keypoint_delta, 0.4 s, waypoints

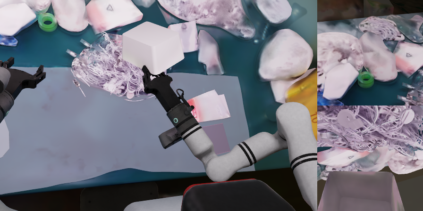R 156 614 279, -51 18 84, -85 -24 -46, 12. L -153 633 254, 14 60 79, 98 0 -18, 64. Camera 858, 28 92 27, 96 -29 0

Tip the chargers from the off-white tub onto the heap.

R504467491441500461468507464
